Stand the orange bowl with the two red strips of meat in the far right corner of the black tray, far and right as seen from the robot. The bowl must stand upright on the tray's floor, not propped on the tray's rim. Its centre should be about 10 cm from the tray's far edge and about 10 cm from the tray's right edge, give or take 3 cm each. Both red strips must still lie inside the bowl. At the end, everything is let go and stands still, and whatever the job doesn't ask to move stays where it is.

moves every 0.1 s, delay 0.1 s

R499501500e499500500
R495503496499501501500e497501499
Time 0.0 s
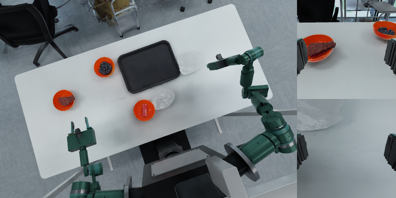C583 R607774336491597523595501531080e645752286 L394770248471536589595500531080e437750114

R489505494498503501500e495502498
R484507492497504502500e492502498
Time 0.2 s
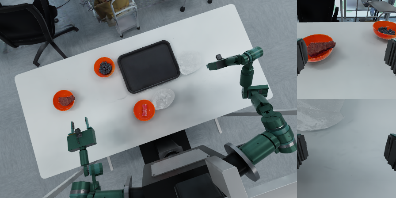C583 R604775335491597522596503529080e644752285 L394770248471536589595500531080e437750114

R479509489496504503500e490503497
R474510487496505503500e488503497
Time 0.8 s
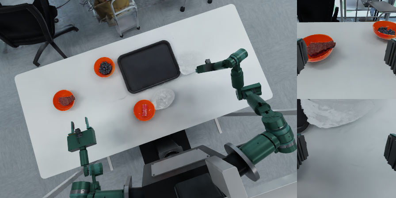C583 R586781327487598516598511515080e636753284 L394770248471536589595500531080e437750114

R458511474495508503500e480502495
R457510471495508503500e479502494
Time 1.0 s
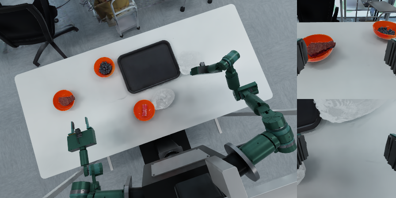C583 R577784322485598513599514508080e632754283 L394770248471536589595500531080e437750114

R456509469495508503500e479501495
R456508466496508502500e478500495
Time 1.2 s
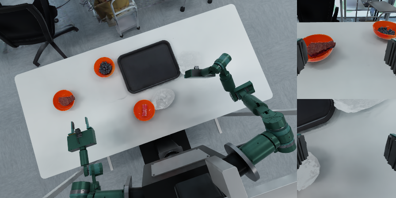C583 R565786314484598511599517499080e626754282 L394770248471536589595500531080e437750114

R457507464496507502500e478500494
R457506462496507503500e478499494
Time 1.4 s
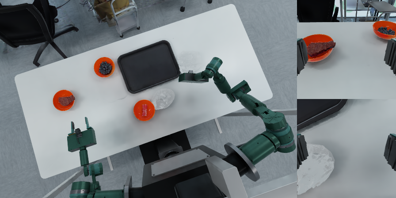C583 R556787306482598509598518492080e622753281 L394770248471536589595500531080e437750114

R459505460497508502500e478498494
R461504459498508502500e478497494
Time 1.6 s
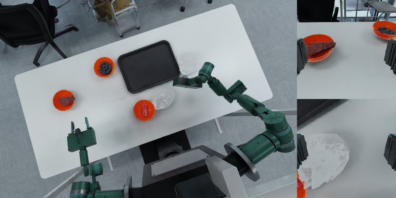C583 R547789298481598509597520485080e617753280 L394770248471536589595500531080e437750114

R463503459498507502500e478497494
R466503459498507502500e479496494
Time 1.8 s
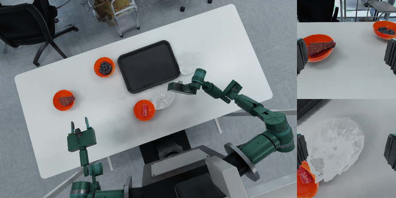C583 R541789292480598508596521480080e613752279 L394770248471536589595500531080e437750114

R469502460499507503500e480496494
R473502461499506503500e481495494
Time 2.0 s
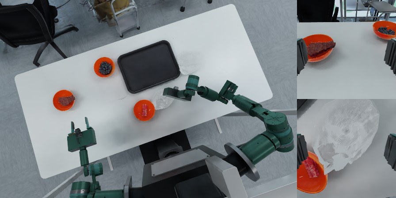C583 R534790283479597509594523474080e609751278 L394770248471536589595500531080e437750114

R476501462499506502500e481495495
R478501463500506502500e481494495
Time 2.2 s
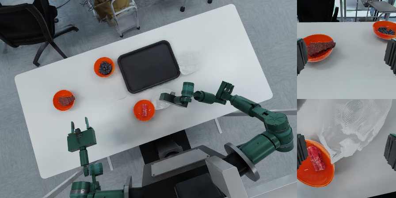C583 R527790273477597510591525468080e604750277 L394770248471536589595500531080e437750114

R481501466500505503500e483494495
R484501469501504503500e485495496
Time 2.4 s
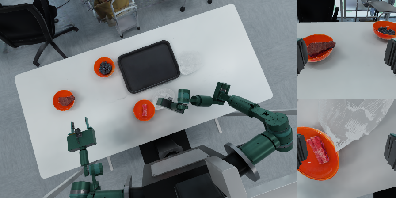C583 R523791267475596511589527464080e601749276 L394770248471536589595500531080e437750114

R486501472501504502500e485494496
R489500475500504502500e487495496
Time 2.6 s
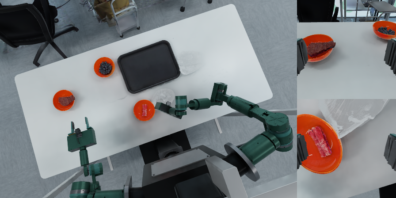C583 R521791262474596513588529462080e599748276 L394770248471536589595500531080e437750114

R491500479500504502500e490496496
R493501482501503502500e491497497
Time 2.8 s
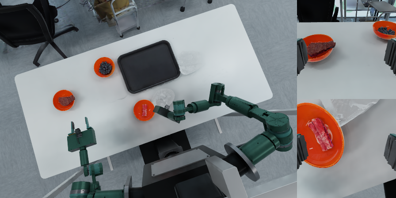C583 R518791257473595514586531459080e596747275 L394770248471536589595500531080e437750114

R494501485e493497498
R496500489500501501500e495498498
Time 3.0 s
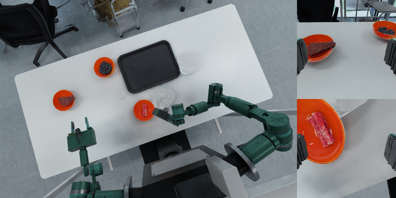C583 R517791255472595515585532458080e594746275 L394770248471536589595500531080e437750114

R498500494e498500499
R500500497e500500499
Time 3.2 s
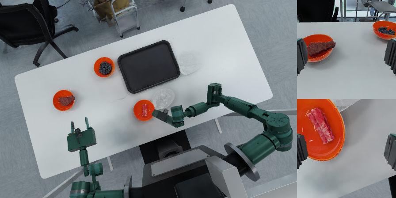C583 R517791254471595515585532458080e594746275 L394770248471536589595500531080e437750114

R501500498
hold
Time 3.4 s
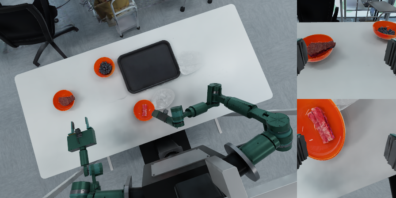C583 R517791254471595515585532458080e594746275 L394770248471536589595500531080e437750114

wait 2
R498505500
R496511501
R496513501
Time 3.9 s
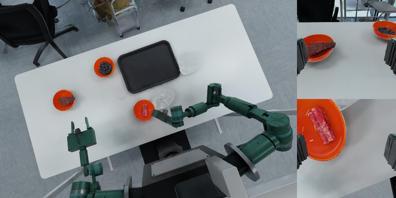C583 R515794254471595515584533457080e594746274 L394770248471536589595500531080e437750114

R496513501
R495512502500501500487
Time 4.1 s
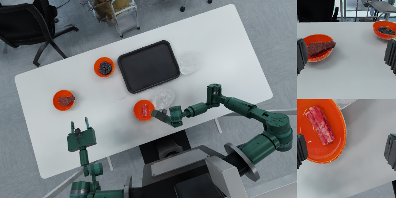C583 R515797255471595515584533457076e595747273 L394770248471536589595500531080e437750114

R495512502500501500487
R496513501500500500494
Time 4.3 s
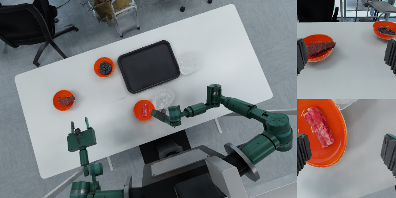C583 R513799255471595515584533457068e595747273 L394770248471536589595500531080e437750114

R496513501
R496513501500499500481
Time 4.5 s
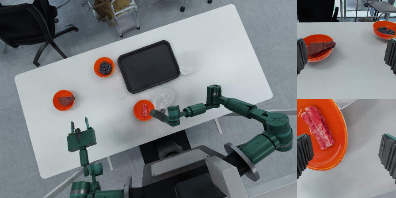C583 R513801256471595515584533457067e595748272 L394770248471536589595500531080e437750114

R496513501500500500481
R496512502500500500490
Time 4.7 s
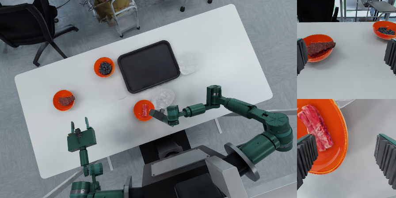C583 R512804256471594516584533457051e595748272 L394770248471536589595500531080e437750114

R495512501
R496513501500500500481
